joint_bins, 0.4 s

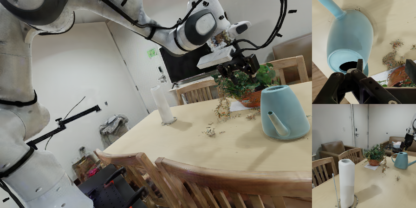R joints -35 35 18 -97 -13 145 -7, 704 -238 222, 25 -5 -97, 12 99 -2, 65. Camera 138 -547 410, 48 85 -22, 75 -52 -40

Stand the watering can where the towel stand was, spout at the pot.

117 174 145 203 126 86 47 198
